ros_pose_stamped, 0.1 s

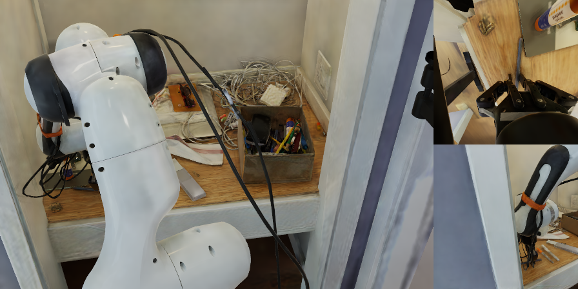R 574 205 19, -1 -2 -100, 99 -16 -1, 28. Camera -445 -40 961, 78 -5 -62, -7 -100 0
pose: {position: {x: 0.5745, y: 0.2050, z: 0.0192}, orientation: {x: 0.760, y: 0.649, z: -0.013, w: 0.005}}
gripper: {position: 0.0276}

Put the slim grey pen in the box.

pose: {position: {x: 0.5817, y: 0.2101, z: 0.0108}, orientation: {x: 0.762, y: 0.647, z: -0.004, w: 0.002}}
gripper: {position: 0.0284}
